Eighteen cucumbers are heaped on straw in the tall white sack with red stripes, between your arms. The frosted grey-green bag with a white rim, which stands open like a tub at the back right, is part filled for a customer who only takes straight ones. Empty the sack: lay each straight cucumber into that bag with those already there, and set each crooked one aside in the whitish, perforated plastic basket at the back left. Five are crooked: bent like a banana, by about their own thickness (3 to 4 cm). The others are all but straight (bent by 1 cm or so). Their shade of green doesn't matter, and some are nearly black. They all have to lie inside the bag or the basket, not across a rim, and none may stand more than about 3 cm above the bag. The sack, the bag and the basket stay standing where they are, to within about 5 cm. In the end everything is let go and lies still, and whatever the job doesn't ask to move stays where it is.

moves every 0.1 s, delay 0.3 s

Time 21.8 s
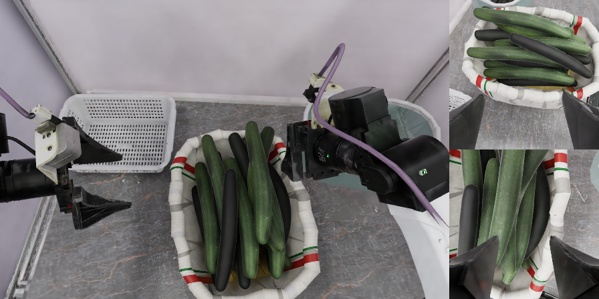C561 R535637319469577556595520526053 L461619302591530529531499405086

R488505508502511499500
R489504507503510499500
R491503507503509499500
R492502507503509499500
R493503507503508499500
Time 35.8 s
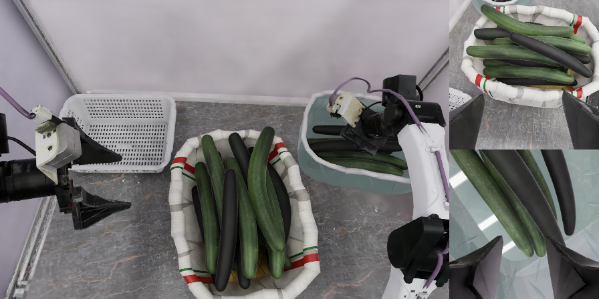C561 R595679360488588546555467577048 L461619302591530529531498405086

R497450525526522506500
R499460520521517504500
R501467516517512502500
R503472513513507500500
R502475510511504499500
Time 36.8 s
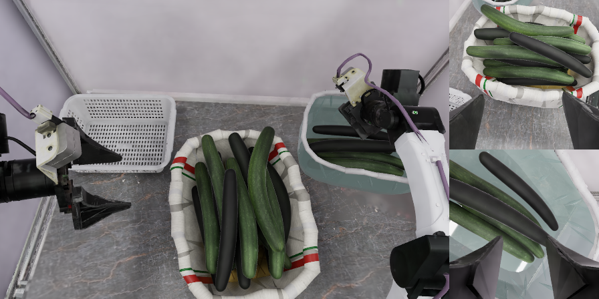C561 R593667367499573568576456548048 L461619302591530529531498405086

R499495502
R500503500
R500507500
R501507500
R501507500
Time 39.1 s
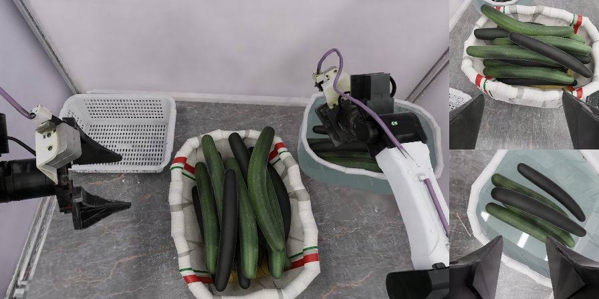C561 R570659353498574567586467539048 L461619302591530529531498405086

R478489465497510508500
R474489461497510509500
R478489467498508508500
R479489466498508508495
R480489466498510509495
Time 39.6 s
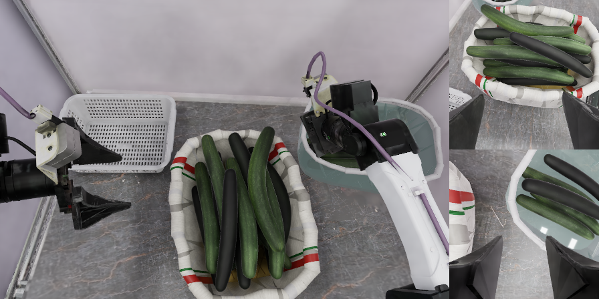C561 R558657343496576564592477533048 L461619302591530529531498405086

R475490462497511509500
R480491468497508508500
R480490467497509508500
R482491467497510508500
R478490462497511509500
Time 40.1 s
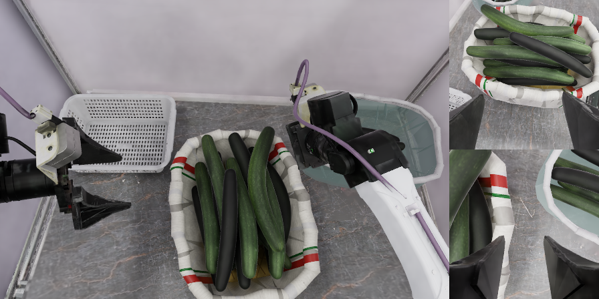C561 R546654333492578562595487528044 L461619302591530529531498405086

R481490467498508508500
R482490467498508508500
R484491467498510508500
R479493462497510509500
R483494468498508507500
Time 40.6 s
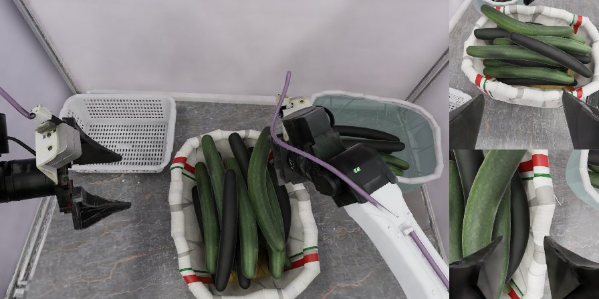C561 R535652322488579561598498521044 L461619302591530529531498405086

R484494468498508507500
R485494469498509507500
R480495463497509508500
R485495469498507506500
R486495470498508506500
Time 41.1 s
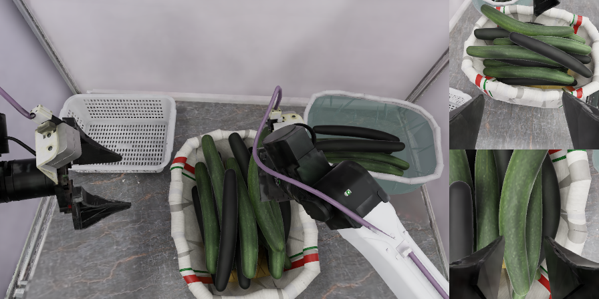C561 R526651312485579559598507516044 L461619302591530529531498405086

R487496470498510506500
R484496467498510507500
R483497465498509507500
R487498470498509506500
R492498476499510505500
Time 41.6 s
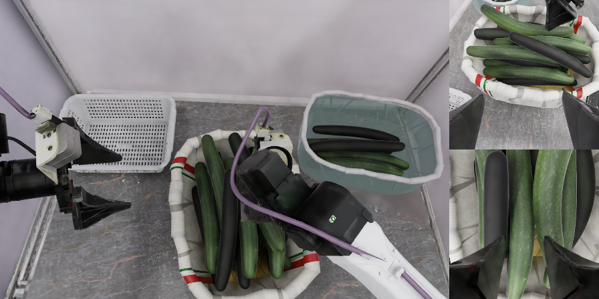C561 R514651301480580557598516511044 L461619302591530529531498405086

R495498481499509504500
R501499488500508502500
R503500491500507501500
R504501492501507500500
R503501491501506499500
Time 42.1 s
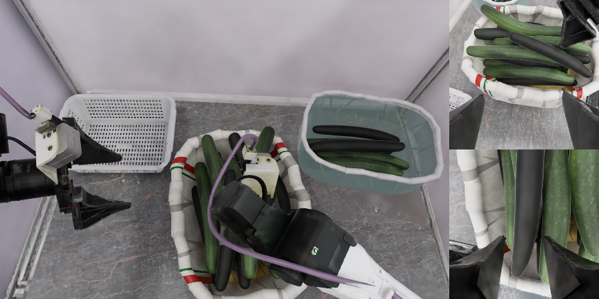C561 R506651291478580556597524505044 L461619302591530529531498405086

R502501491501505499500
R503501492501505499500
R503502494501505499500
R503503493501505499500
R504503495501504498500
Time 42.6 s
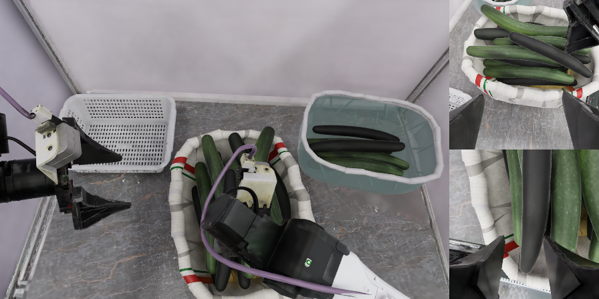C561 R504652289478579557597526501044 L461619302591530529531498405086

R506503497501504498500
R507501500501503498500
R508501501501503497500
R508501500501502497500
R508501500501502497500
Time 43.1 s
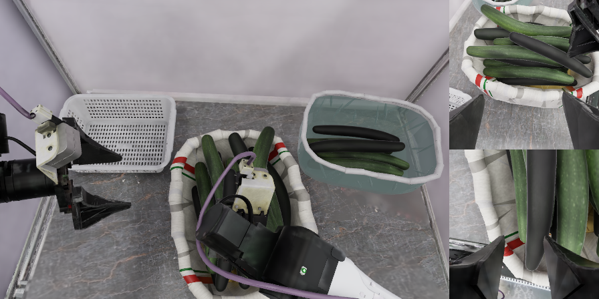C561 R503652287479579557596527499044 L461619302591530529531498405086

R507500500501502497500
R505500500
R503500499
hold
hold
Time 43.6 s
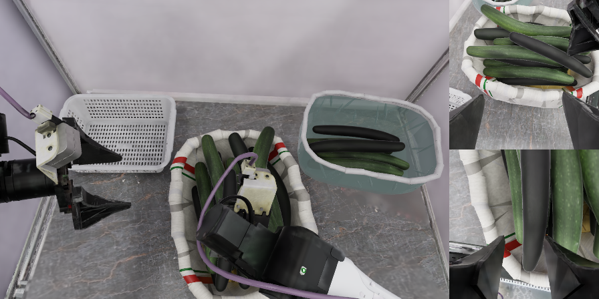C561 R505653287482579558597524497044 L461619302591530529531498405086

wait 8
R498506506500499498500
R497514512499499494500
R496525515497499491500
R495533516496500489500
R498529513497500491500
R501525511497500492500
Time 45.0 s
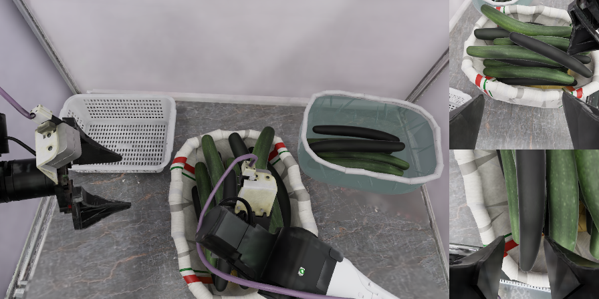C561 R504656288485581557598520497044 L461619302591530529531498405086

R502521509497500493500
R502523510497500493500
R502523509497500493500
R503521508497500493500
R503520508497500494500
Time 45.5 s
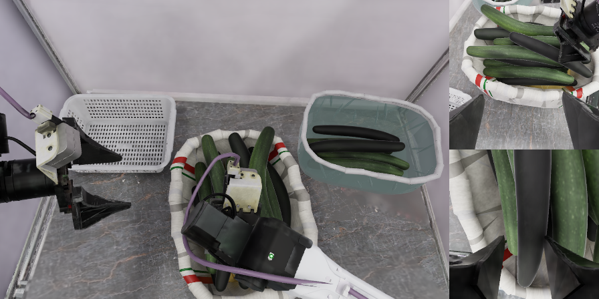C561 R503662290491583555599514496044 L461619302591530529531498405086

R502522508497501494500
R502524509497501494500
R501523508497501494500
R502520507497501495500
R502516507498501496500
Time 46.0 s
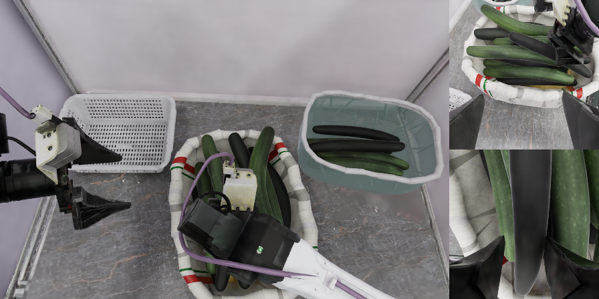C561 R503666291494585553599509496044 L461619302591530529531498405086

R502513507498501497500
R503512506498500497500
R503511506498500497500
R502511506
R502511506
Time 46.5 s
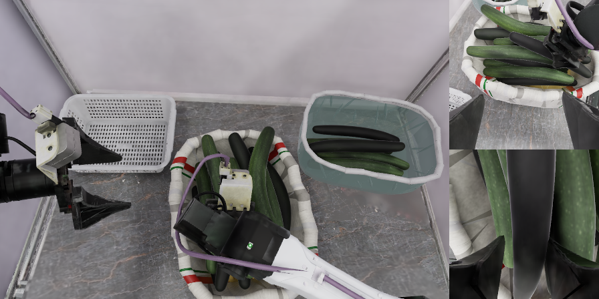C561 R503668291497585552600507495044 L461619302591530529531498405086

R502510504
R501507502
R500503499
hold
hold
R500500499500500501473
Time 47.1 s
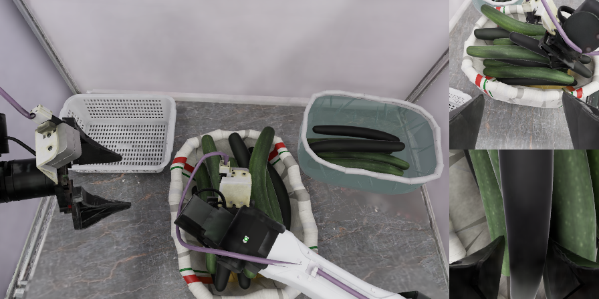C561 R503671293499586551600504495044 L461619302591530529531498405086

R500501499500500501473
R500500499500500501481
R497500499500501502487
R497500499500501502487
R497500499500501502487
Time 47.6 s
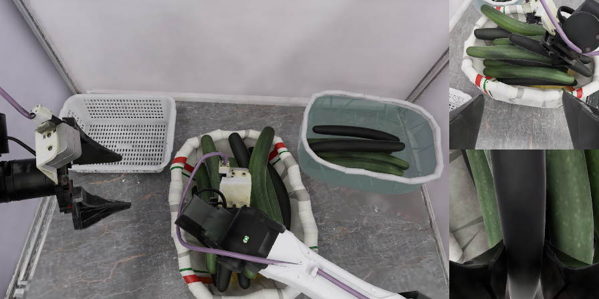C561 R504671293500586551600503496031 L461619302591530529531498405086

R497497499
R498495498500501503490
R498486497502500505490
R498478496503500508490
R500466498503500508490
R503454501503500507490
R505445504503501507490
R508443506504501505490
R511464505
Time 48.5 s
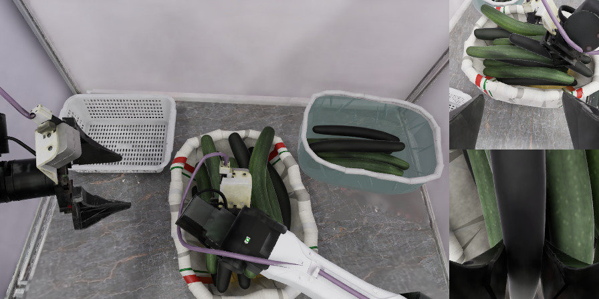C561 R504669292497586550600505496031 L461619302591530529531498405086

R513484502500501497490
R511494499499500495490
R508493500
R506489501
R505486502503500501490
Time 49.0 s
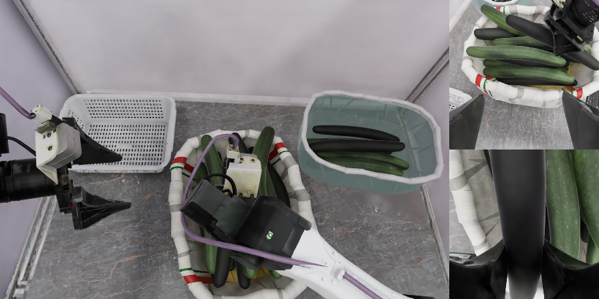C561 R504657293494585552599510495031 L461619302591530529531498405086

R505486502503500501490
R504489502503500501490
R504493502
R503496502
R503496502
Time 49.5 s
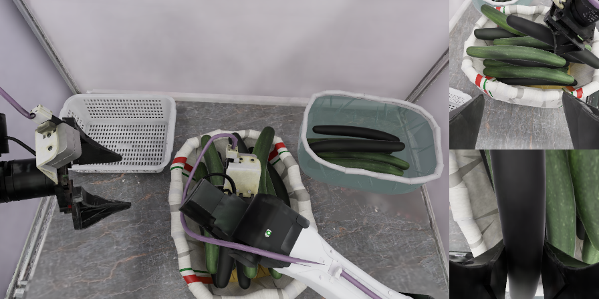C561 R504656293494585552599510495031 L461619302591530529531498405086

R502496501
R502496501
R502496501
R501497500
R501498500
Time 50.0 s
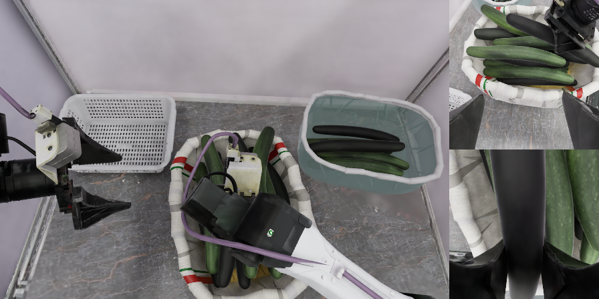C561 R505656294494585552599509496031 L461619302591530529531498405086

hold
hold
R499503500
R498504500
R498503500
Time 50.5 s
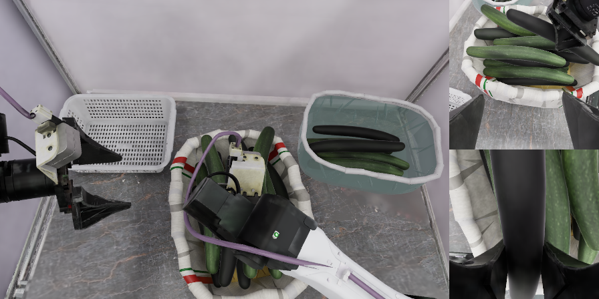C561 R506654294494584554599510495031 L461619302591530529531498405086

R498502500
R498502500
R498502500
R508500506496495499490
R519497512492491499490
R530497518489487498490
R537496519488484498490
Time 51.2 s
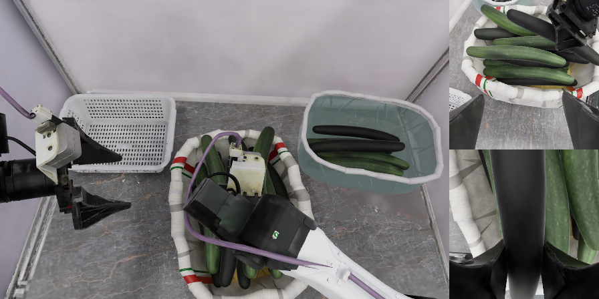C561 R506654294494584553599509496031 L461619302591530529531498405086

R530494510490483498490
R528493506491481498490
R528493505492480498490
R531494508492480498490
R536496512493480497490
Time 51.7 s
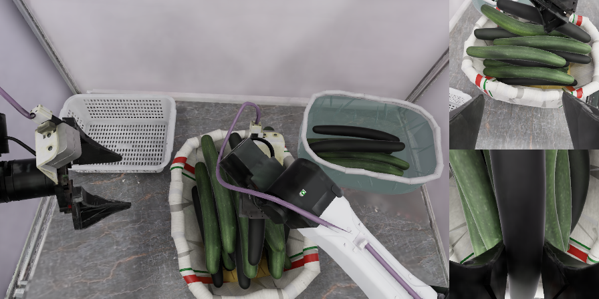C561 R520656304496590544600503503031 L461619302591530529531498405086

R536497514494479497490
R534498514495478497490
R522498507495481499490
R521500509496480499490
R522501511496479499490
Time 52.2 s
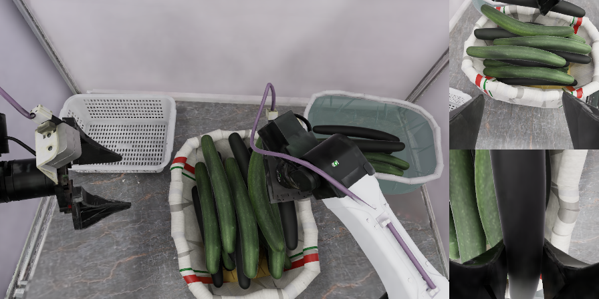C561 R536656312495593537598497519031 L461619302591530529531498405086

R527503517496478498490
R521503514497482499490
R520506516497481499490
R519510518497479498490
R522512523497477498490
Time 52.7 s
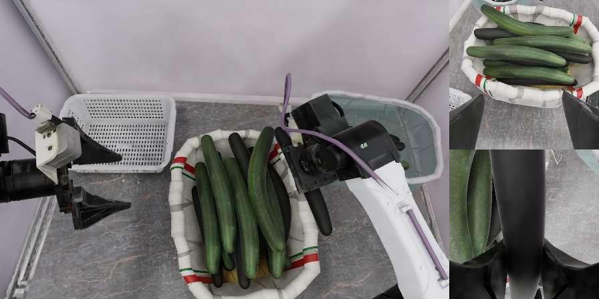C561 R551656318495593536593491536031 L461619302591530529531498405086

R516512520497482499490
R518512524498482500490
R517510525500480501490
R521510529500477501490
R515509525500481502490
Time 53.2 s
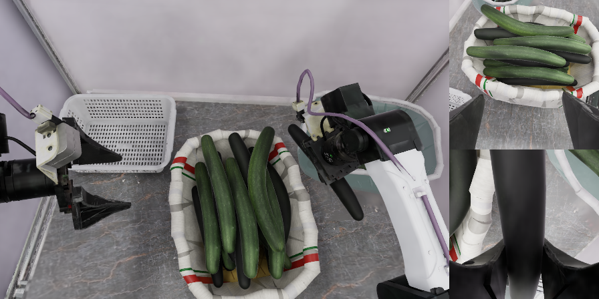C561 R562659324496595532586487549031 L461619302591530529531498405086

R516511527501481501490
R515514527501479502490
R519515529501477502490
R513513525501481503490
R516516527501481502490
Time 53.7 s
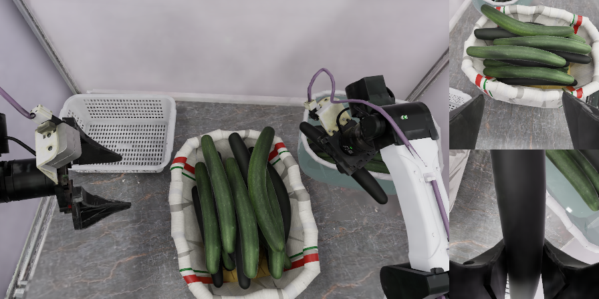C561 R573661331495595532575482564031 L461619302591530529531498405086

R515516528502480503490
R518518531502477503490
R512516526502481504490
R514519526502481504490
R512522526502480504490
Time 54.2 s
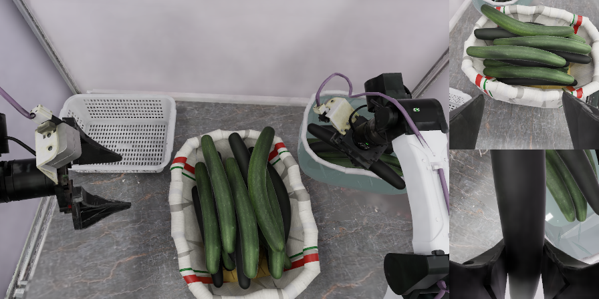C561 R584667338493595530561480576031 L461619302591530529531498405086

R515526528501478505490
R508524523500482505490
R509528522500482506490
R506529520500481506490
R506530520500480507490
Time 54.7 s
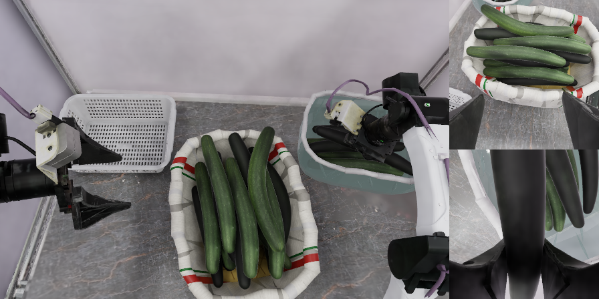C561 R597675346491596528546479586031 L461619302591530529531498405086

R505541519498480508490
R505548516496481509490
R501545514496482509490
R495546509495483511490
R491549504493483512490
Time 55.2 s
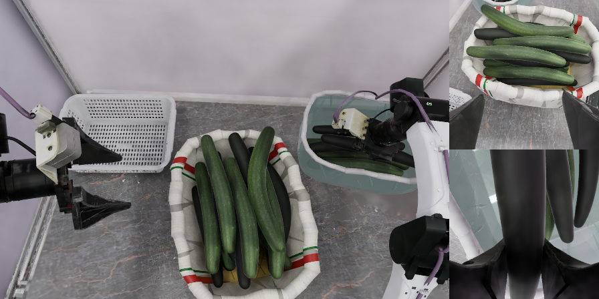C561 R603685351487596524532481593031 L461619302591530529531498405086

R488545502493485512490
R487548498491487513490
R486551494490489513490
R485539494492492513490
R485532494495495512490
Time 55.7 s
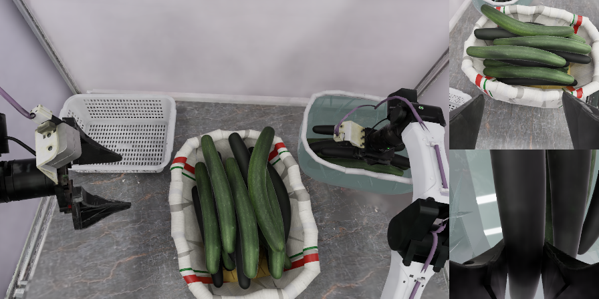C561 R606701353481597515517488598031 L461619302591530529531498405086

R485526495496497511490
R485522495497498511490
R485522491495498511490
R484519489494498511514
R484519489494498510514
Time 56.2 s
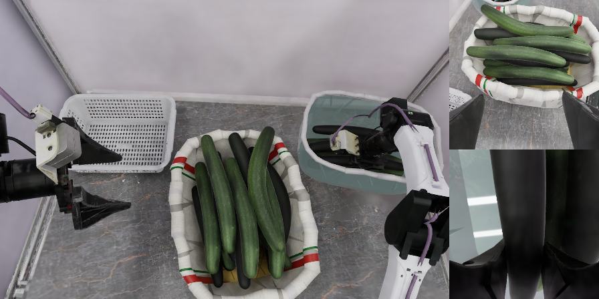C561 R607710354479597512512490599031 L461619302591530529531498405086

R484519489494499510512
R485516490495499510500
R485514491495499510500
R485514491495499510500
R486512492495499509500
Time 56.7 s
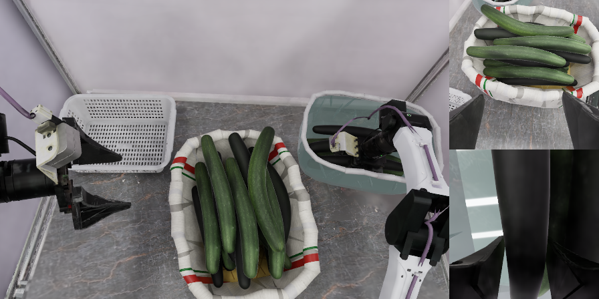C561 R606711354478597512512491599044 L461619302591530529531498405086

R486509492496499509500
R487506492496499508500
R489496492496499507500
R489487492496499505500
R489472497500505505500
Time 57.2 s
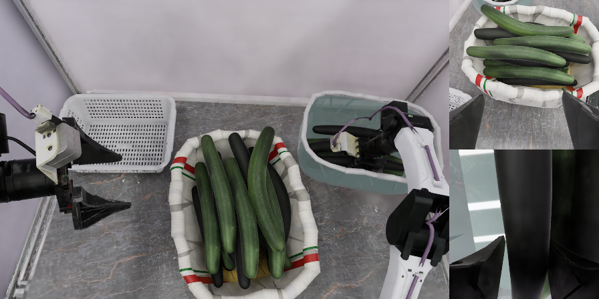C561 R606712353474596512513491599044 L461619302591530529531498405086

R489458503505512504500
R488447511511518503500
R487433517516522502500
R484421522521524501500
R482417525523525501500
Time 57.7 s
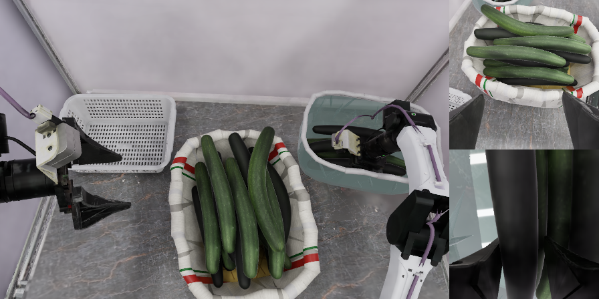C561 R604709352471595512519494598044 L461619302591530529531498405086

R481422526524525502500
R483429524523526502500
R487436522522526502500
R489436522522527502500
R491437522523528502500
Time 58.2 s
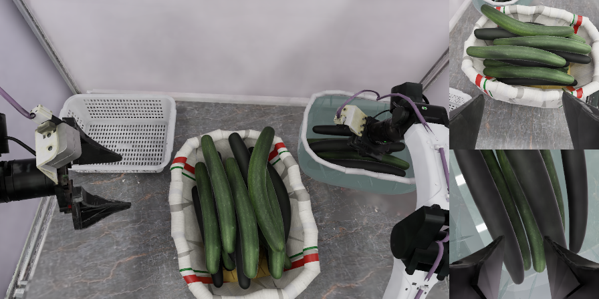C561 R598686359476589538543474587044 L461619302591530529531498405086

R492437522524528502500
R494442519524529502500
R497444519525529503500
R500453515521523502500
R503460513517517501500
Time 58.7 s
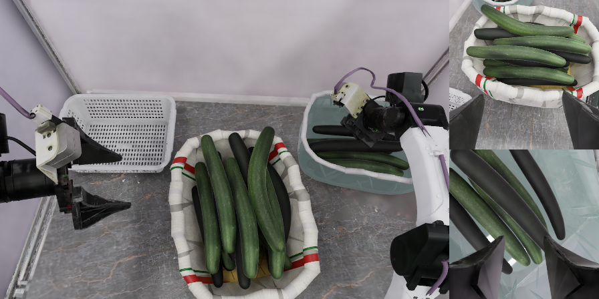C561 R593674364488580558564461567044 L461619302591530529531498405086

R505465510514511500500
R504469507511508500500
R502470506510506500500
R502470505510505500500
R501471505509504499500
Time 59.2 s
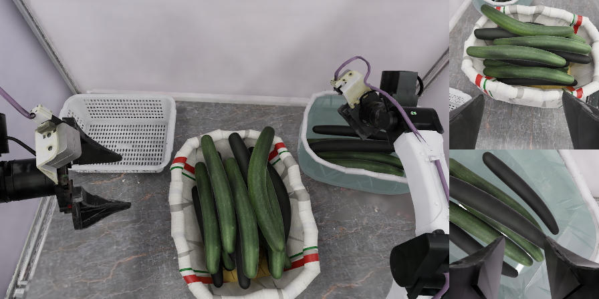C561 R593670367496574567573457552044 L461619302591530529531498405086

R500475504508503499500
R499483503505501499500
R499492503
R500499502
R501504501
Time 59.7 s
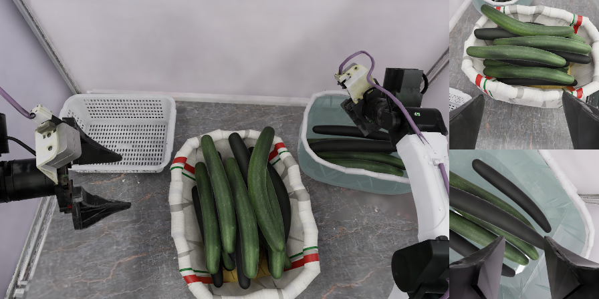C561 R593662367500569573575452545044 L461619302591530529531498405086

R501506500
R500506500
R500506500
R500505500
R500505500
R500505500
R500505500
R500505500
R490504495497501503500
R479502490496502506500
R466500484495503509500
R457498479494504512500
R462496479495504511500
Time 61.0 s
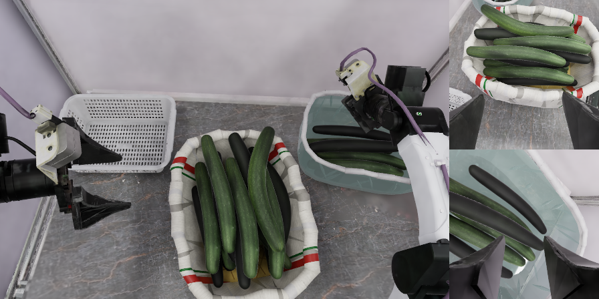C561 R591661367500569573576453544044 L461619302591530529531498405086

R464492476495505511500
R466487475496506512500
R463484472496506512500
R459480470497506513500
R458479469497506514500
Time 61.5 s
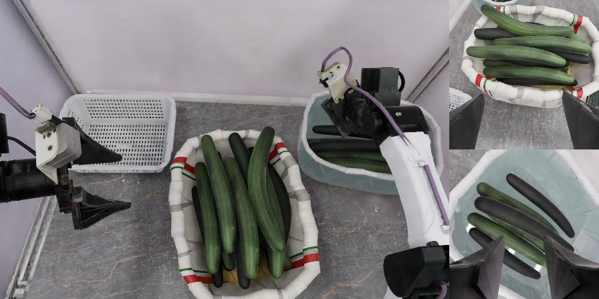C561 R576664363493573568581465546044 L461619302591530529531498405086

R459479468496506514500
R472482475497506511500
R471484475496506511500
R469486473496506512500
R462485469495506513500
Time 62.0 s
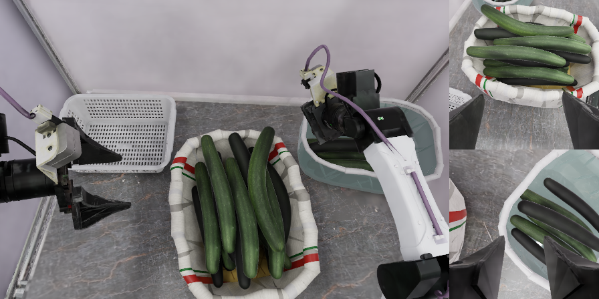C561 R560661356485575564587479545044 L461619302591530529531498405086

R469484474496504511500
R469484473496504511505
R469485473495505512505
R464486470494506513500
R470486473496504511500
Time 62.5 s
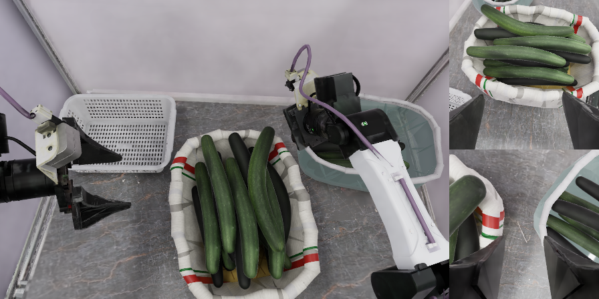C561 R547659350479576561590490542045 L461619302591530529531498405086

R468485472496504511500
R469485472495504512500
R464486469494505513500
R470487473495504511500
R469487473494504511500
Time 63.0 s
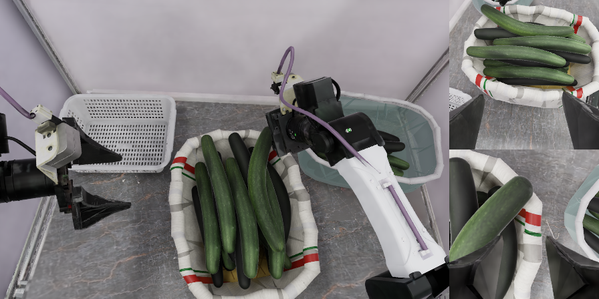C561 R535658343474577558592502539048 L461619302591530529531498405086

R469487472494504511500
R464487470493504512500
R472490475494503510500
R472493475494503509500
R476494479494504508500
